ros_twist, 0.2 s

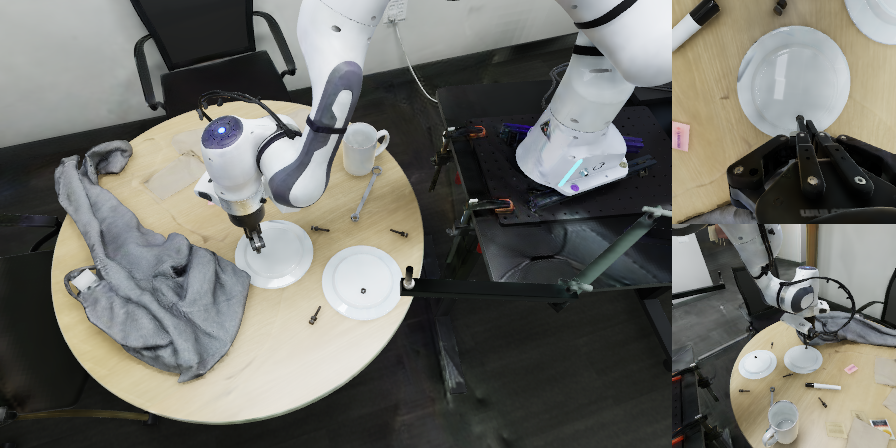R 645 21 81, 0 2 -100, -23 97 2, 7. Camera 546 524 925, -9 -53 -85, -99 16 0

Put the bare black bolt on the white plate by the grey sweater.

twist: {linear: {x: 0.001, y: 0.001, z: -0.028}, angular: {x: -0.02, y: 0.01, z: 0.00}}
gripper: {position: 0.000}
